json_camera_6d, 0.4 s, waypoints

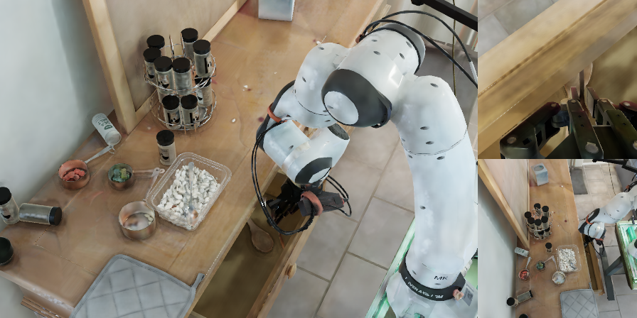R 96 166 1607, -40 69 60, -77 10 -63, 16. Camera 1462, 0 -64 -77
{"arm": {"position": [0.096, 0.166, 1.607], "rotation": [0.492, 0.715, -0.498, -0.774, 0.096, -0.626], "gripper": 0.016}}

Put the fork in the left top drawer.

{"arm": {"position": [0.085, 0.195, 1.642], "rotation": [0.413, 0.699, -0.584, -0.825, 0.014, -0.566], "gripper": 0.000}}
